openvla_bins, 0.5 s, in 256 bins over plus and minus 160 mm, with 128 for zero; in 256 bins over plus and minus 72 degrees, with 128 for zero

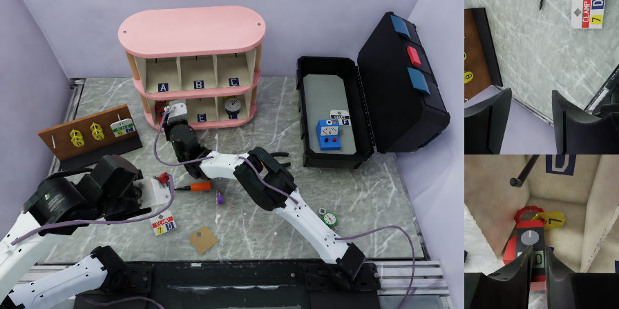R -204 -125 1106, -36 -79 50, 93 -28 23, 10. L -252 100 790, 16 1 99, 27 96 -5, 41. Camera 961, 2 -52 -85

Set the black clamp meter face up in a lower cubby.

134 138 93 130 124 125 159 128 128 128 128 128 128 123
